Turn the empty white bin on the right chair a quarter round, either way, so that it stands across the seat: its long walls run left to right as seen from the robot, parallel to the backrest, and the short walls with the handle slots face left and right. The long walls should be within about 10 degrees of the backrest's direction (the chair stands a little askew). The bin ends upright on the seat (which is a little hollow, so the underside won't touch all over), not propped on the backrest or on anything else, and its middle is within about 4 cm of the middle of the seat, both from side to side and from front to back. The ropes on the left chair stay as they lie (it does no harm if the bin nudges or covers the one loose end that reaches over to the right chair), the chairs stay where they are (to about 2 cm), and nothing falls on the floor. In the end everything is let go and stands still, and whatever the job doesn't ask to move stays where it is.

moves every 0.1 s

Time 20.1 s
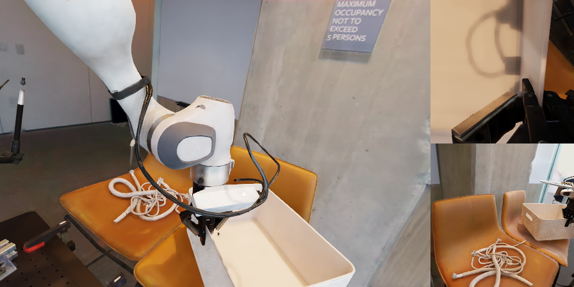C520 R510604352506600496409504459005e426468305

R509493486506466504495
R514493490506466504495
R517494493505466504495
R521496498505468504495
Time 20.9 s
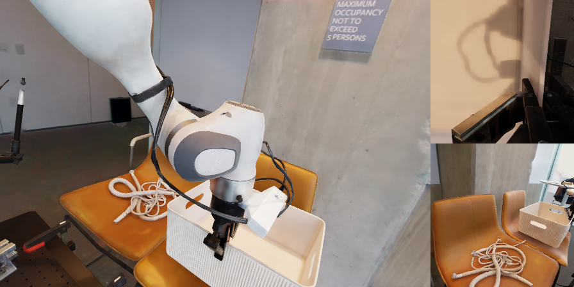C520 R520604343502600500450501414005e432470300

R513519514505489505495
R509519514505494504495
R506517514505497504495
R505514514505499503495
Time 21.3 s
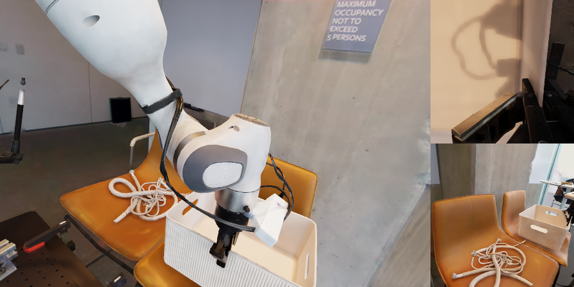C520 R522609343500600500456500410005e436473301

R505511513505500502495
R505508513505501502495
R505507513505501501495
R504507513505501501495
R504507513505501501495
R504507513505501501495
R504507513505501501495
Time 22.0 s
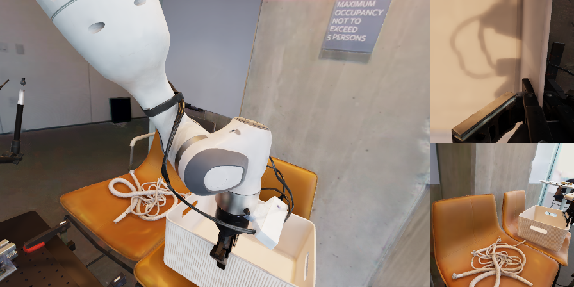C520 R522611343500600500457499410005e437474302

R504507513505501501495
R503506512505501502495
R503504509504501502495
R502503508503500501495
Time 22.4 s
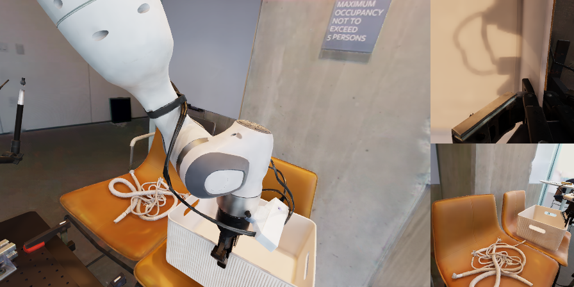C520 R523612345499600503456502410005e439475301

R501502506
R501501503
hold
hold
